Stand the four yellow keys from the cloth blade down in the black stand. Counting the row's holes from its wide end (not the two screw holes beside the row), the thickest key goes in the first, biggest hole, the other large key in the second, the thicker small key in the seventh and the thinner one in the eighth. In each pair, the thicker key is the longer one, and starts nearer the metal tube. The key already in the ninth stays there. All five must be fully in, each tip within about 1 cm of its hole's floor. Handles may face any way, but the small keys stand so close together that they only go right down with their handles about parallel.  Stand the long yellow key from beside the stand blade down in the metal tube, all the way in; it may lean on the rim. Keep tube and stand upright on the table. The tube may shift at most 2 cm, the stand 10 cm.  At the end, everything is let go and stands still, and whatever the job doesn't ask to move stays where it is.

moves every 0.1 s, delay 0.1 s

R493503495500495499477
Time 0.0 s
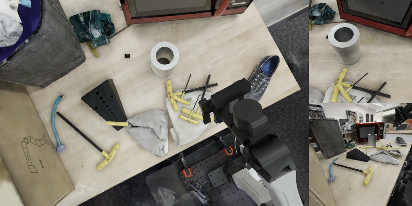C588 R545676259466568565589502545074

R486507491501491498477
R476512484501484497490
R467519477501478495510
R474520482499481495500
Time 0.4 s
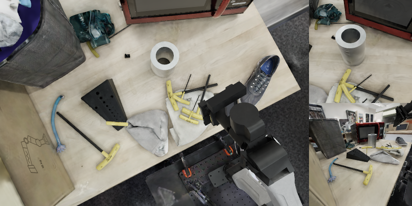C588 R541676256461566564586500552053

R473523482499480494500
R471524481500478494500
R476523484500482494500
R472524480499479494500
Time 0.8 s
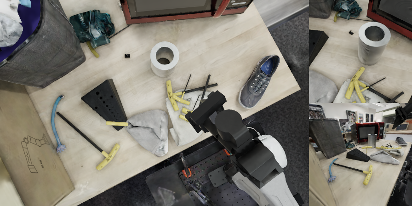C588 R533680251452568556574496567052

R471523480500478494500
R475522483500481495500
R472527480499479493500
R470529480499478492500
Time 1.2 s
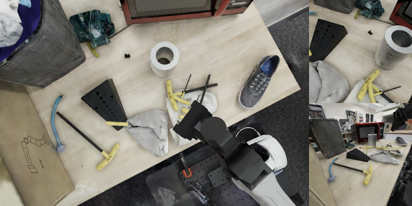C588 R525682245444568547559493580052

R474527484499481493500
R471532482498479492500
R469536481498478491500
R474533484498482491500
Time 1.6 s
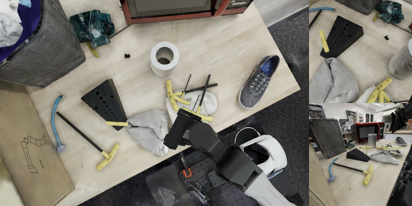C588 R517685240438569538542488590052

R471535481498479491500
R470536480498478491500
R476532484498481492500
R472533480498479492500
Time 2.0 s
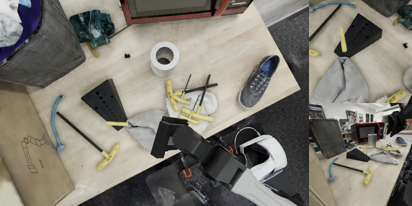C588 R508690234436572526524486596052

R470531479499477492500
R474527482499481493500
R470526480500478493500
R469523480501477494500
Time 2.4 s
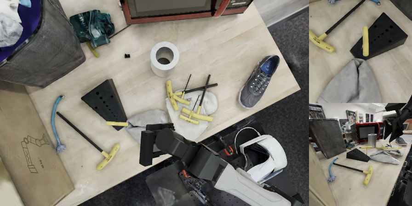C588 R501696230436576514505486599052

R474518483501481495500
R472523479500479494500
R471526478500477493500
R476523482499481493500
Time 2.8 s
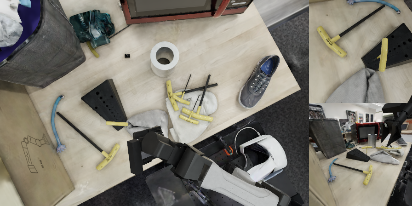C588 R491699225436576504486483598052

R476527478499479491500
R477529475499477490500
R483527478499480490500
R485530475498479489500
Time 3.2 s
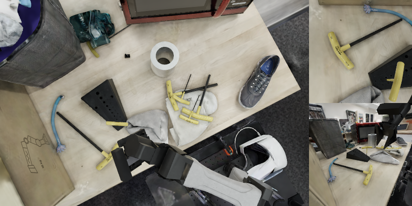C588 R480701221437577494468480593052

R489531477498480488500
R488530478498481489500
R494528480498485489500
R499528481497487489500
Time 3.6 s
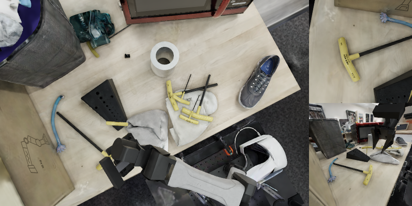C588 R474705217441580486453480586052

R500525484497488489500
R498525485497489490500
R499526484497489490500
R502527484497490490500
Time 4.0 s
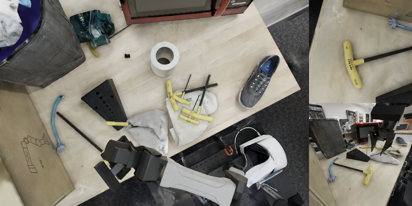C588 R471706215443581483447480582052

R502526485497491490500
R502525486497491490500
R501524487497491490500
R503524488497493490500
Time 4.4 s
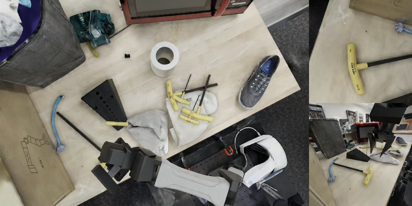C588 R469707213446581480441480578052

R506523489497494490500
R509523490497496490500
R509522491497496491500
R508522491497497491500
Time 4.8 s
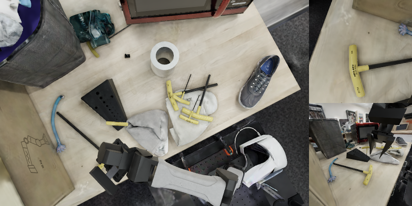C588 R468708212447582478439481577052

R508521491497497491500
R507520492497497492500
R505513495498498495500
R503504498
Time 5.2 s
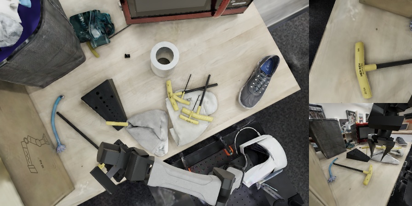C588 R469713210454585475435487575052

hold
hold
hold
R498500500497498501500
R495502501495495503500
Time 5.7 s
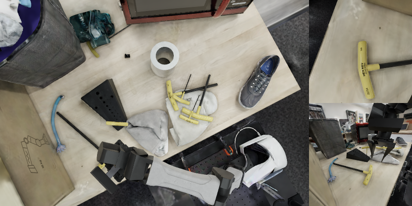C588 R470713210454585474435488575052

R490505501491490504500
R486507503489487506500
R484509505487485507500
R486509504485483507500
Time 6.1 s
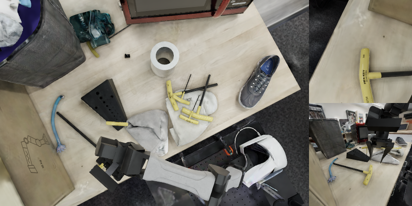C588 R466715209454580461427492568052

R485510498486483507500
R484512492486484507500
R489517487490489504500
R492519487494493502500
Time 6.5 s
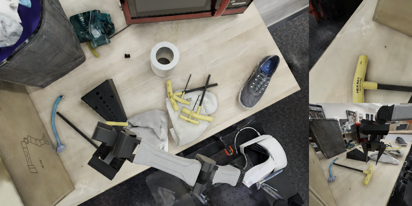C588 R460720209457571444418495557052

R495515491497497501500
R494517495
R491516497
R490512500501500504500
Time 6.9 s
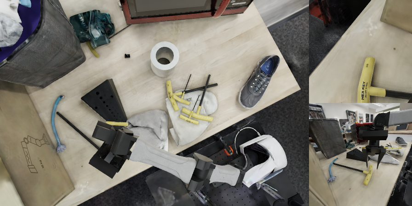C588 R461724206460570440417500556052

R489508501501500505500
R488506502502500506500
R489505502502500505500
R490505502502500505500
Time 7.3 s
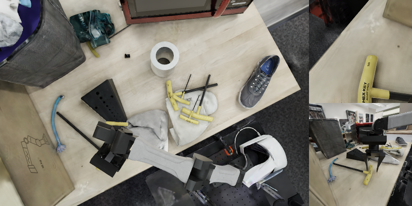C588 R461728206460569440417500555052

R490505501502500505500
R490506501502501504500
R491506501502501504500
R491506501502501504500
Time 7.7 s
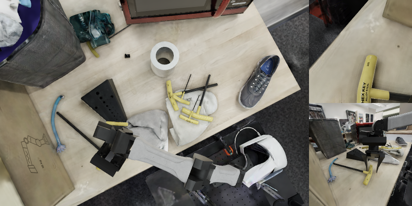C588 R460729206460569440417499555052

R491506501502500504500
R491506502502500503500
R491506502502501503500
R491506501502501503500
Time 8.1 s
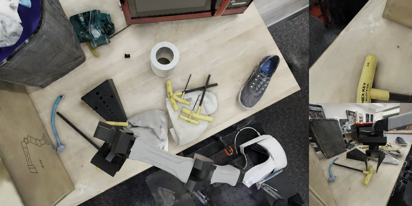C588 R460729206459568440417499555052

R491506502502501503500
R492506502503500502500
R492506502503500502500
R492506502503500502500
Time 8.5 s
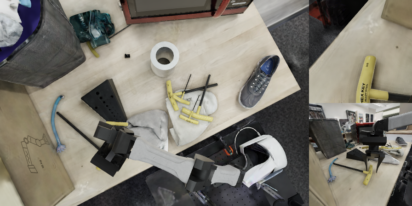C588 R460729206458568440417498556052

R492506502503500502500
R493506502503500502500
R496506502
R497507502
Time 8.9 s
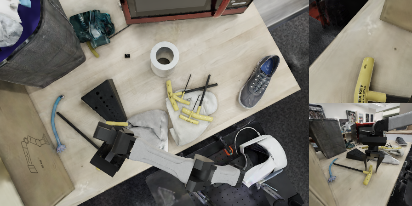C588 R459729206457567440417497556052

R497506502
R497506502502500500460
R497506502502500500460
R497506503502500500461
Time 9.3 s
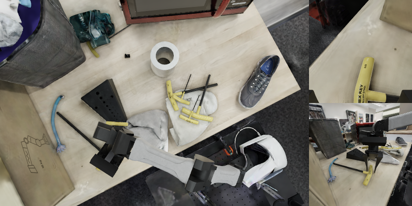C588 R458729205457567440417496555020

R499506504502500500481
R500506504502500499482
R500506504501500499482
R500506504
R500493504502500502490
R500480504502500505490
R501462504503501508490
R503446505503502511490
R510428508502508513490
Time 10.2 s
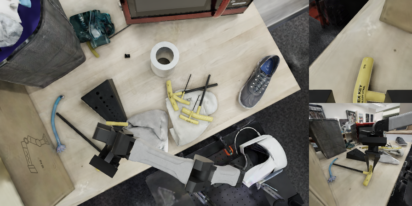C588 R458729205457568440417496555019

R510428507501507513490
R513411507500511515490
R505418509500509516490
R516414513498515514490
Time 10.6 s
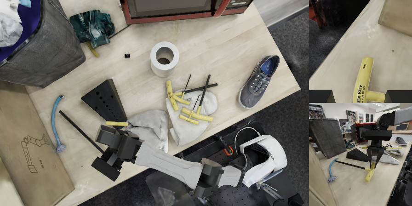C588 R462720205452568444421494561019

R513427511498512512490
R522421512496517511490
R515430509498512511490
R523422510497517511490
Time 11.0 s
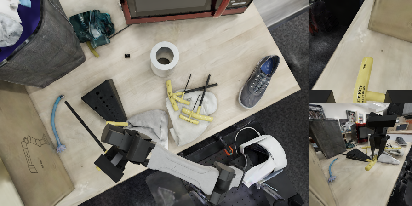C588 R466711208445566449429495570019

R517430508498512511490
R525422510497517511490
R519431508498513511490
R527423510497517510490
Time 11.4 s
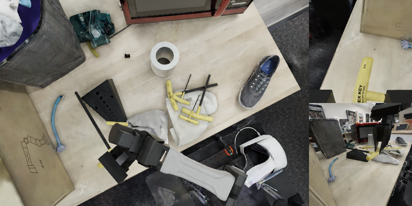C588 R472701211437565456441497581018

R521432506498512511490
R529424508497516510490
R524433505498512510490
R532423506497517510490
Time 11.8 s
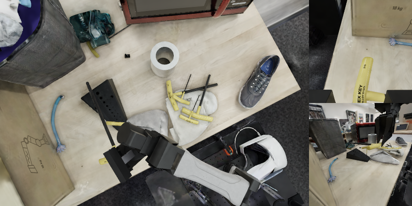C588 R475693214432563462451499587018

R528430503498513510490
R535419504497517510490
R530427501499512510490
R537421503497516510490
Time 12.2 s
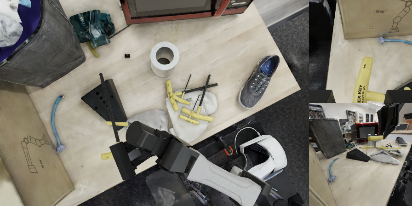C588 R479685217427562470464502593018

R533433499498512509490
R539428501496516509490
R534438497498512508490
R539431499496516510490
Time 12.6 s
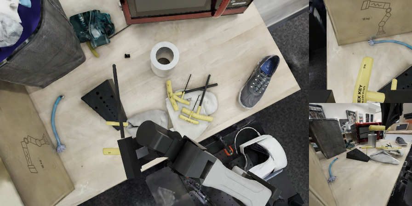C588 R484675220423560478477505597018

R544424501495519511490
R540432498496515511490
R541428499495517512490
R542431497493518513490
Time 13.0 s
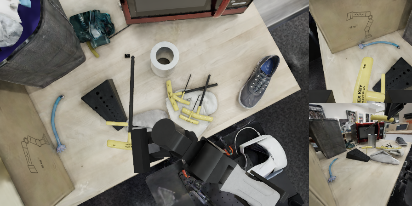C588 R489664224418556489493510599018

R543429499491521514490
R544431502490523515490
R543432499489523517490
R542432496489522518490
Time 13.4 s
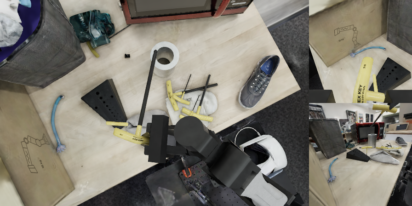C588 R496653231413549504516522596018

R540431495490522520490
R537429497492521521490
R536428498493521522490
R534426498495522523490
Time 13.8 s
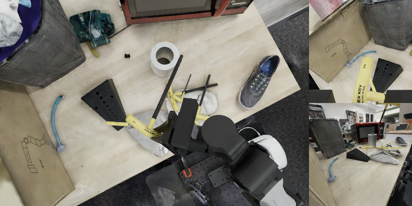C588 R502645234412545516533536587018

R533429499495521524490
R533431500495521524490
R533432501495520526490
R532432502497519527490
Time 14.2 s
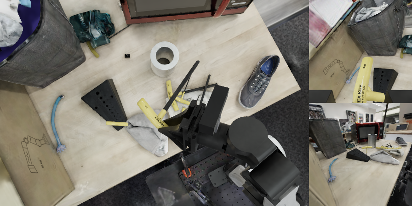C588 R506636240412537531547550572018

R530434502497518529490
R528437502497516530490
R525440505498515531490
R523441507499514531490
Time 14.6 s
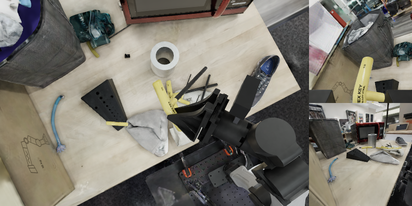C588 R511629249416525548550568553018

R521441508500513533490
R521440507502512534490
R521438505503512535490
R522435504504512535490
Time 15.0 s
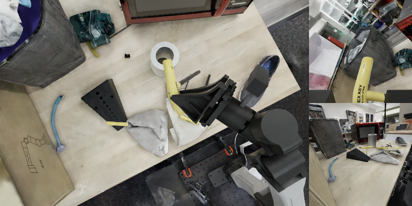C588 R512629260421514559542583537018

R523431504505512535490
R525431503505512536490
R526431503505512536490
R527433502505512535490
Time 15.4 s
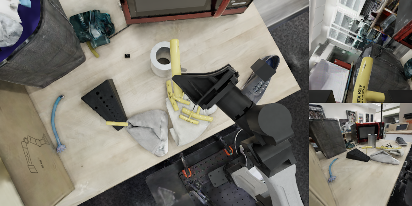C588 R512626270428501570527593526018

R525434502505511534490
R524437501506510531490
R521443498506508526490
R515448495509505521490
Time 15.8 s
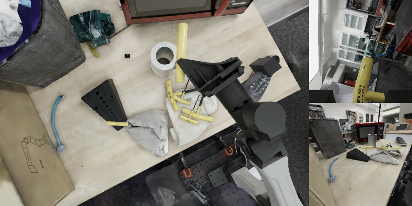C588 R514622277439493579512598518018

R511451494510502518490
R509455494511501515490
R508457493512500513490
R508458492512500511490
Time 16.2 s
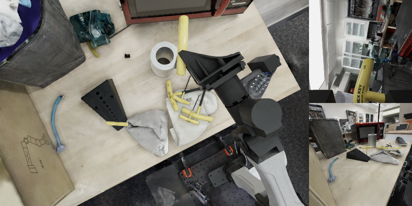C588 R514622280442490581505599515018

R508459491512501510490
R508459491512501510490
R508459490513501510490
R509459487512500509490
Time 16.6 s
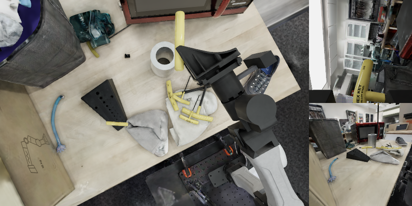C588 R513622283444488582503599516018

R509460484511499508490
R509460482511498507490
R509461481510498507490
R509462480510497507490
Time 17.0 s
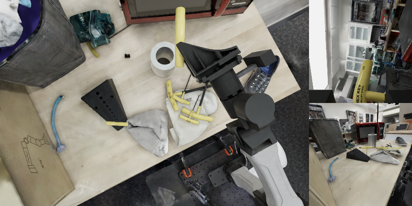C588 R513621284445486582502598518018

R509462480510497507490
R509465481509497506490
R508471482506498505490
R507475483505498504490
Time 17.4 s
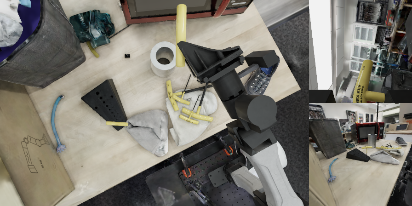C588 R513618284445481581499597523018

R506478484504498503490
R506481487503499503490
R504487491
R501497497
